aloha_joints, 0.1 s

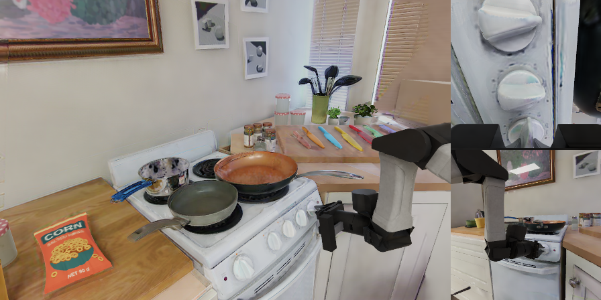R joints -30 159 66 77 -26 -92, 494 -246 -49, 97 -5 -25, 24 -10 97, 14. Camera 150 441 438, 71 -62 -34, -68 -73 -7
[-0.528, 2.767, 1.149, 1.340, -0.461, -1.610, 0.19]

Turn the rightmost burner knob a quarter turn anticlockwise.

[-0.553, 2.825, 1.177, 1.392, -0.520, -1.898, 0.72]
